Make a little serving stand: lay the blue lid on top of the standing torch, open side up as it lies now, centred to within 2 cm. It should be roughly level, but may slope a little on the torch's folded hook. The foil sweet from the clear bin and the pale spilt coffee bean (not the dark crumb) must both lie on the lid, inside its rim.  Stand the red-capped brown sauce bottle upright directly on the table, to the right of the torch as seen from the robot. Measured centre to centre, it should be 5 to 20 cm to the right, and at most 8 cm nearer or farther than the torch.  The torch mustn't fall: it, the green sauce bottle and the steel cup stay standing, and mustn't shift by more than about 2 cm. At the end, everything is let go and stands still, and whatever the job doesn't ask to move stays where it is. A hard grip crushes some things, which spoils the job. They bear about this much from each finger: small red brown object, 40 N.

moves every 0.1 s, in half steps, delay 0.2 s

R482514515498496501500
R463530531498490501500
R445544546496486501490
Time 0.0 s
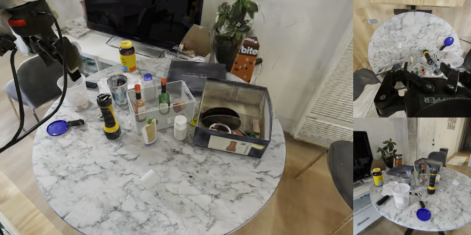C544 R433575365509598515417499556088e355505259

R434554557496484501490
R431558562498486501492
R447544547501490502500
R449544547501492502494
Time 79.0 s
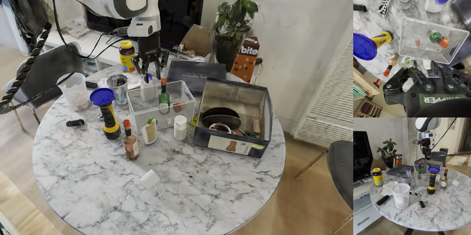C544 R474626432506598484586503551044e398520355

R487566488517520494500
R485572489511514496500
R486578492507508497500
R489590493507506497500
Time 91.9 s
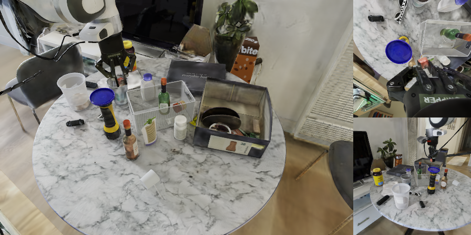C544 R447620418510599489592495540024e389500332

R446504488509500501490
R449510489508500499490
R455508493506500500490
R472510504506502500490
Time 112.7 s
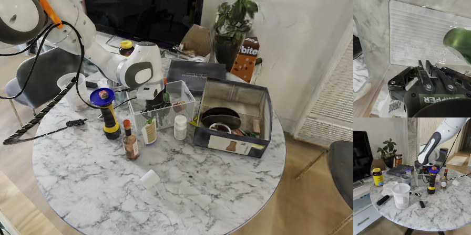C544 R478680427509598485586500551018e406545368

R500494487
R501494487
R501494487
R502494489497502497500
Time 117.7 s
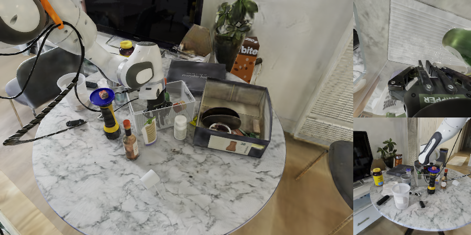C544 R480680427511598486582499557018e407545368

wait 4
R502502499500498500500
R503502501500496500500
R503502501502492499500
R503502503503490501500
R503502503503490501500
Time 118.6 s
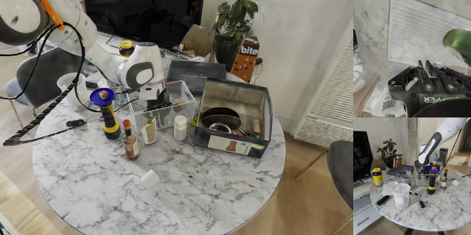C544 R480680428511598486581499558018e407545368

R501502504503490501500
R500502504503490501500
R500502504503490503500
R498502505503490503500
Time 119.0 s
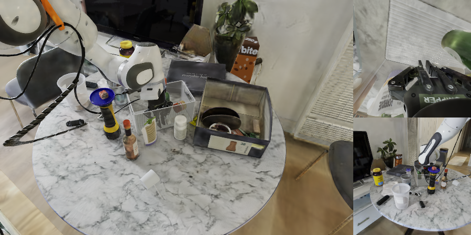C544 R481680428512598487579499561018e407545368

R498502505503492503500
R495502504503494503500
R494502502503496503500
R494502500501498504500
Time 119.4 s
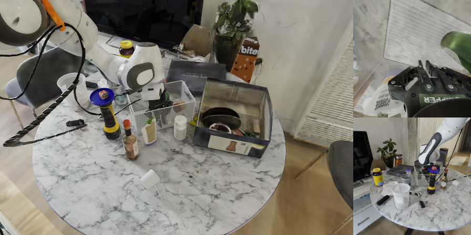C544 R481680429512598488576498564018e407545368

R492502496499500503500
R492502495497502503500
R491500493494506502500
R492500490494508500500
R493500488492510501500
R494500489492508501500
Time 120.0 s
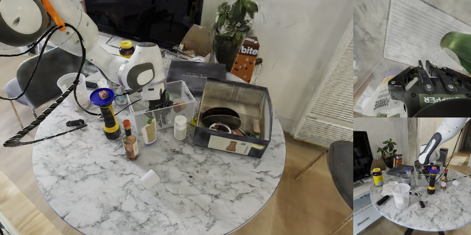C544 R482680429513598488576498565018e407545368

R494500489494506500500
R494500489494504500500
R494500489494504500500
R494500489494504500500
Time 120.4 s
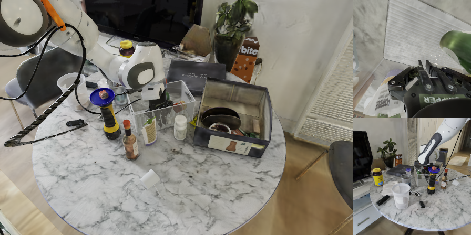C544 R482680429512598487578499563018e407546368

R494500489
R495500491
R495500493
R499500496
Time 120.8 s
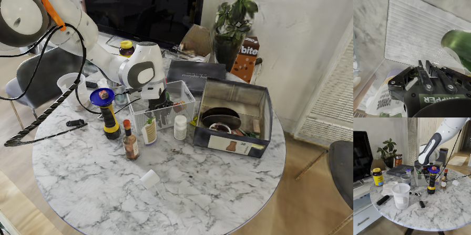C544 R481680428512598485579500562018e407546368

R499500496
hold
hold
R499496498
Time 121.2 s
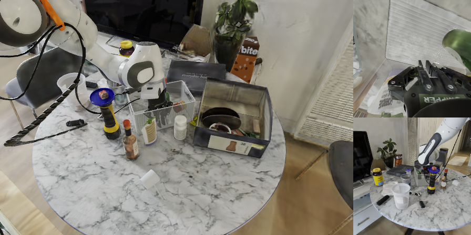C544 R481680428512598484579500561018e407546368

R498492501
R498486501
R496480501
R491478499501506502500
R489478498503512501500
R489478500503510501500
R485478499504512500500
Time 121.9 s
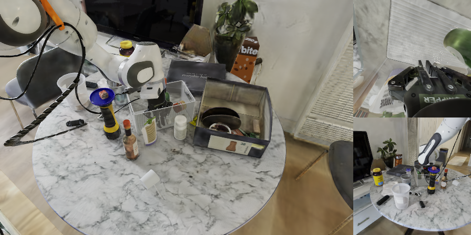C544 R480680427512598483580501560018e406546368

R480478497504514500500
R480478497504512500500
R480478499505510502500
R483478500505506502500
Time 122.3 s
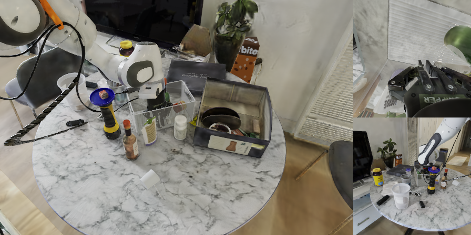C544 R480680426512598482583501556018e406546368

R485478499506504504500
R485478501506502504500
R485478501506502504500
R486478503506502504500
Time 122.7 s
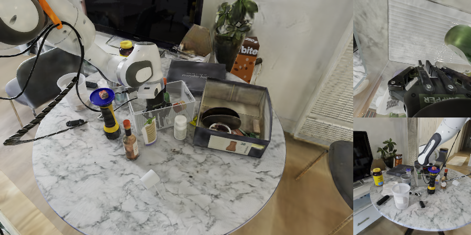C544 R479680426512597481584500554018e405546369

R488482502
R493490503
hold
R501504502
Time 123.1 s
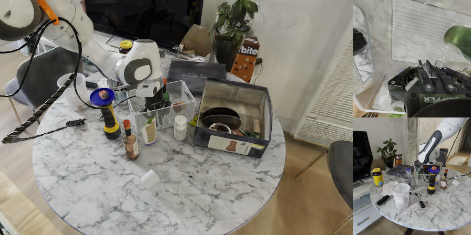C544 R478677426510598483585500552018e405543368

R503506503
R504506505
R505506507
R505506507
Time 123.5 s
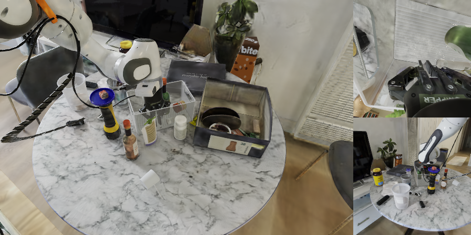C544 R477677425509598483585501553018e404542367

R504506505
R503506503
R503506503
R503506501
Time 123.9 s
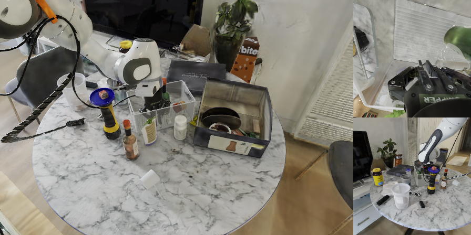C544 R477677426510598483585500553018e404542367

R503506501
R503504501
R503502503
R503500503
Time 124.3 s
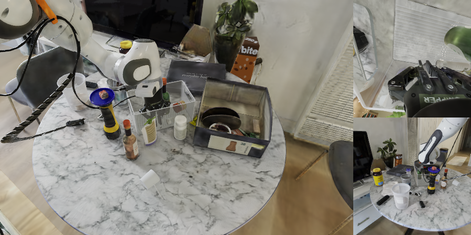C544 R477677426510598483585500553018e404542367

R503500503
R501498504
R501498504
R501498504
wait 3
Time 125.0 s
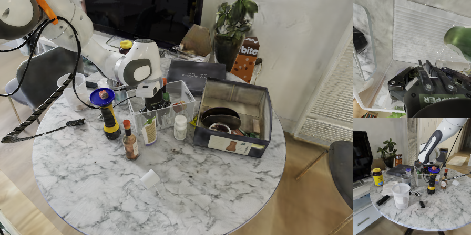C544 R478677426510598484585500553018e405542367

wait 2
R502502499
R502504499
R506504500
R506506500497500499500
R509506501
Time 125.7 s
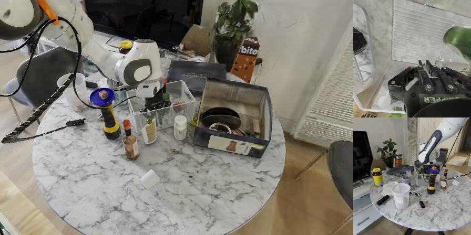C544 R478678426510598484585500553018e405543368

R508506499
R506506498
R505506496
R503506497
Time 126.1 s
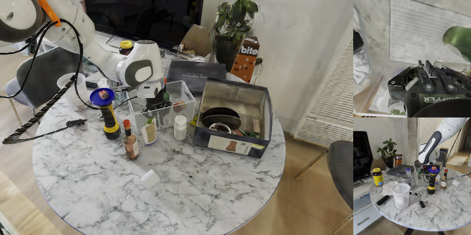C544 R479679426511598484585500553018e405544368

R501506497
R501506497
R501506497
R501504497
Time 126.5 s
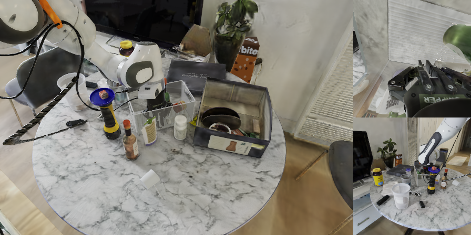C544 R480680426511598483585500553018e406545368

hold
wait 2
R499502498498498501492
R499502498498498501492
R499502498498498501494
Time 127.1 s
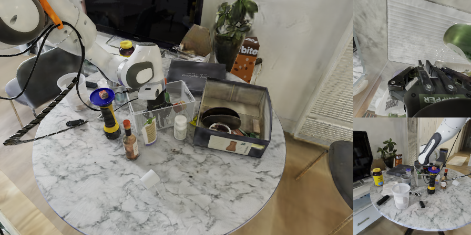C544 R480680426511598483585500553017e406546368

hold
hold
hold
hold
hold
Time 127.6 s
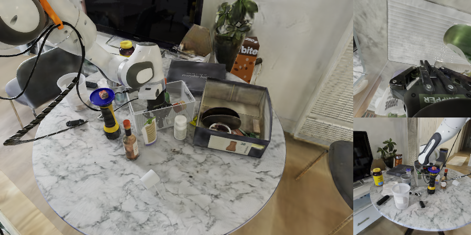C544 R480680426511598483584500554009e406546368

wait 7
R497502499
hold
R496502500503502501500
R494502500
R493500503
R491500504505502502500
R489500504506502504500
R486500507508504505500
R484500508508504505500
R482500509511504507500
R479500512511502507500
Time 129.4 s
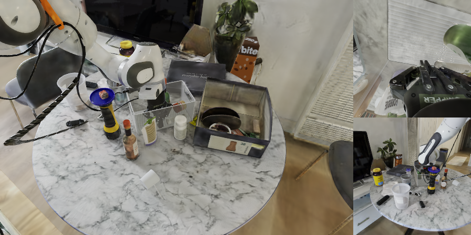C544 R480680426510598483584501554009e407546368

R477500513513502506500
R476500515513504506500
R474500516515504507500
R473500514515504507500
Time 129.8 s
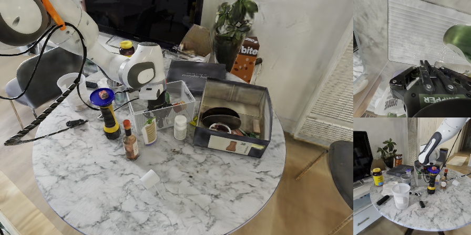C544 R480680426509598484584501554009e408545368

R473500514515504507500
R474498512515504505500
R474498510515504505500
R473498508515502505500
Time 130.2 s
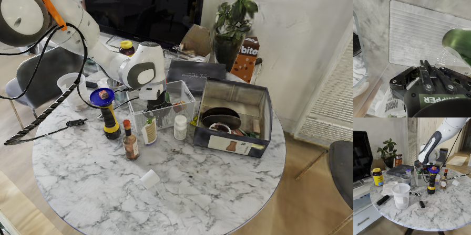C544 R479680428506599487585502553009e409545367

R473498508513502506500
R474498505512504504500
R477498502510504503500
R479498501510504503500
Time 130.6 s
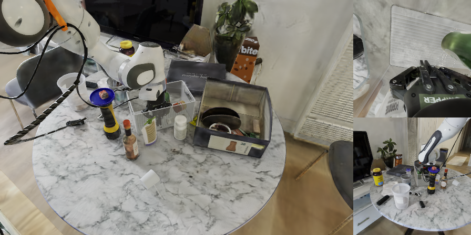C544 R477680429504599490585502553009e409544367

R479498501510502503500
R479498501510502503500
R479498501507502502500
R482498496505502502500
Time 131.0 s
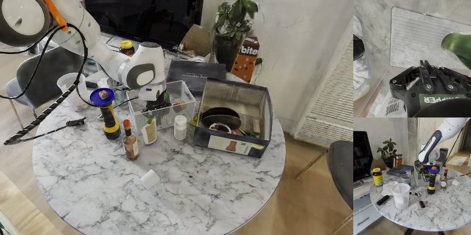C544 R477680430504600491585501552009e409544366

R485498495
R489498493
R492498495
R492498495
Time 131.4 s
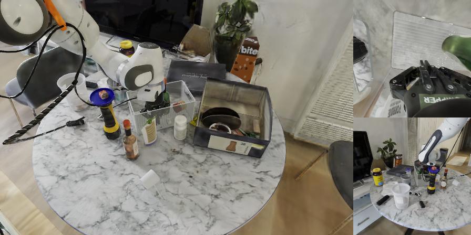C544 R476680430503600493585501552009e409543366

R493498494
R496498495
R499498496
R499498496
